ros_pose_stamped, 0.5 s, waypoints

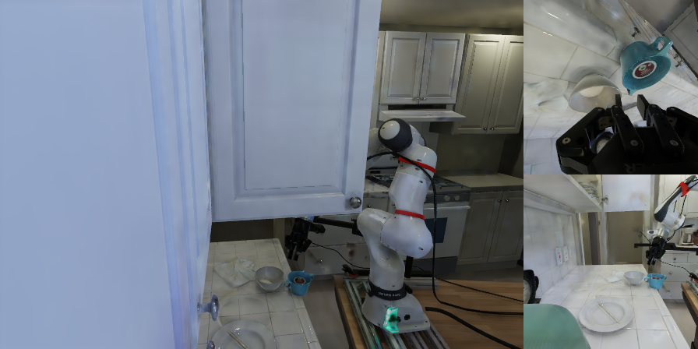R 313 -192 125, 30 55 -78, -70 68 21, 30. Camera 411 880 770, 3 -97 -25, -100 -3 0
pose: {position: {x: 0.3131, y: -0.1921, z: 0.1251}, orientation: {x: -0.337, y: 0.881, z: 0.216, w: 0.251}}
gripper: {position: 0.0301}

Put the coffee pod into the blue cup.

pose: {position: {x: 0.3209, y: -0.1688, z: 0.0603}, orientation: {x: -0.339, y: 0.880, z: 0.214, w: 0.256}}
